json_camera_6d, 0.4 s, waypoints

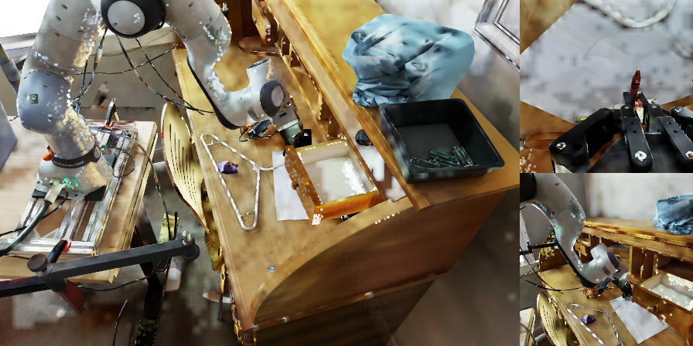R 146 -35 1262, 44 77 47, 56 -64 52, 7. Camera 1001, 0 -64 -77
{"arm": {"position": [0.146, -0.035, 1.262], "rotation": [-0.702, -0.034, 0.711, 0.561, -0.641, 0.523], "gripper": 0.007}}

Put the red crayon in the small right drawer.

{"arm": {"position": [0.137, -0.043, 1.246], "rotation": [-0.700, -0.034, 0.714, 0.568, -0.632, 0.526], "gripper": 0.000}}
